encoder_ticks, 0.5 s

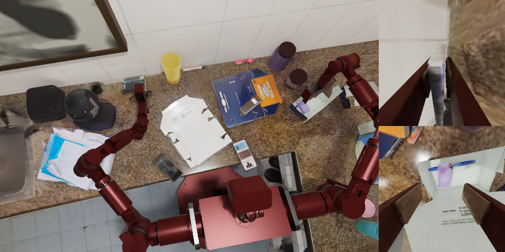R joints 26 56 -29 -49 110 92 -10, 474 -526 137, -15 -7 -99, 35 -94 1, 55. L joints -25 62 51 -90 -19 40 -29, 699 336 96, 83 1 -55, -55 -1 -83, 13. Camera 164 163 1345, 22 -4 -98, -17 -99 0
2341,2685,1719,1486,3304,3094,1937,55,1764,2748,2629,1024,1827,2500,1714,13

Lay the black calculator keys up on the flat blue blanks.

2334,2682,1718,1492,3305,3092,1934,55,1653,2688,2624,797,1791,2628,1739,0
